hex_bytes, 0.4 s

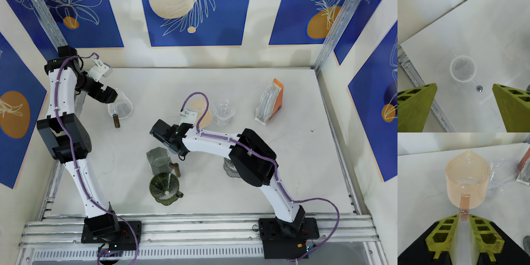R -32 873 542, 24 61 75, 96 -4 -27, 13. L -372 794 660, 30 87 38, 81 -2 -58, 92. Camera 967, -1 86 51, 100 1 0

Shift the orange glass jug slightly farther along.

7F77FF8088048037F8FFF7FF7FF804800800800002
